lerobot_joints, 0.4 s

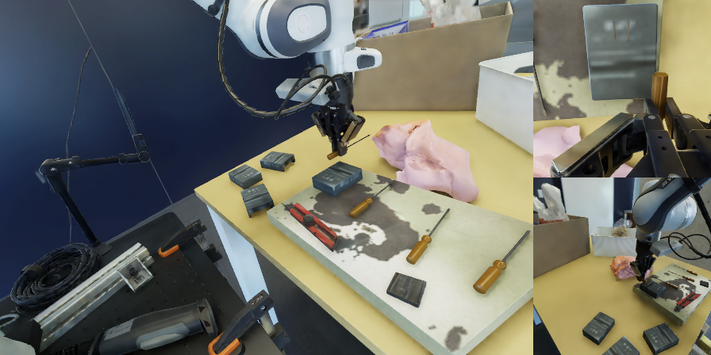R joints 20 44 -21 -93 20 134 -8, 691 31 101, 0 1 -100, 3 100 1, 13. Camera 294 -361 377, 39 78 -49, 81 -55 -22
{"j1.pos": 19.9, "j2.pos": 43.9, "j3.pos": -20.8, "j4.pos": -92.6, "j5.pos": 20.5, "j6.pos": 133.6, "j7.pos": -8.4, "grip.pos": 15}

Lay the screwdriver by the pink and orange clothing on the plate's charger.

{"j1.pos": 20.8, "j2.pos": 35.9, "j3.pos": -21.7, "j4.pos": -106.0, "j5.pos": 19.4, "j6.pos": 138.7, "j7.pos": -12.0, "grip.pos": 0}
